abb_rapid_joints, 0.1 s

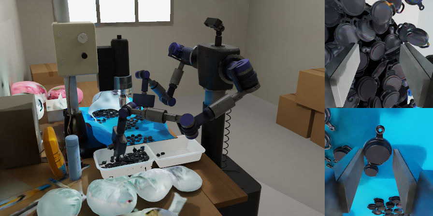R joints 116 -91 -84 -110 15 120 144, 412 -193 148, 21 29 -94, -82 57 -1, 25. L joints 28 79 -35 -49 -56 75 -49, 672 164 71, 13 -23 -96, 7 -97 24, 36. Camera 935 1678 930, -32 -88 -34, -94 34 0
T_ROB_R: MoveAbsJ [116.1,-90.8,-83.8,-110.0,14.7,119.6,144.2], vmax, fine, tool0;
T_ROB_R: g_MoveTo 25.0;
T_ROB_L: MoveAbsJ [28.1,79.1,-34.7,-49.3,-56.4,75.0,-49.1], vmax, fine, tool0;
T_ROB_L: g_MoveTo 36.3;

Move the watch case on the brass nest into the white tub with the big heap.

T_ROB_R: g_MoveTo 13.7;
T_ROB_L: g_MoveTo 34.7;
